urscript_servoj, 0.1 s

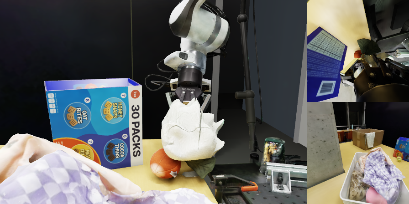R joints -65 28 14 -116 27 119 -142, 394 -325 116, 17 56 -81, -95 30 1, 36. Camera 538 471 357, -6 -97 -22, -100 6 0
servoj([-1.1385, 0.4857, 0.2469, -2.0292, 0.4783, 2.0796, -2.4795])
rq_move(150)

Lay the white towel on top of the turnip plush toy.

servoj([-1.1337, 0.5155, 0.2463, -2.0198, 0.4785, 2.1127, -2.4876])
rq_move(255)
